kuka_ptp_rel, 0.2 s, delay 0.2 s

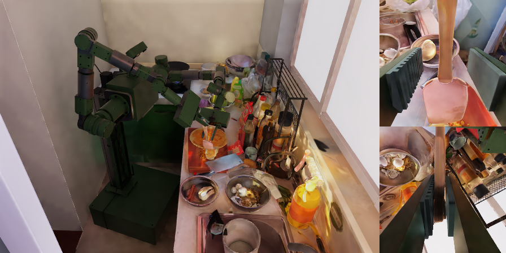R joints 80 96 -68 -109 17 -14 17, 485 -207 337, 65 32 -69, 0 91 42, 9. L joints -5 81 -1 -88 -117 30 24, 479 -135 208, -1 -90 -43, -100 1 1, 45. Camera 787 -1241 1052, -28 77 -56, 94 34 0

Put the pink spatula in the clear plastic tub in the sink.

R: PTP_REL {A1 0.23, A2 -1.59, A3 -2.63, A4 1.39, A5 -1.50, A6 -2.99, A7 -0.45}
R: GRIP(0.0)
L: PTP_REL {A1 -3.98, A2 -2.02, A3 0.79, A4 -1.65, A5 -0.70, A6 3.90, A7 -3.05}
L: GRIP(56.0)
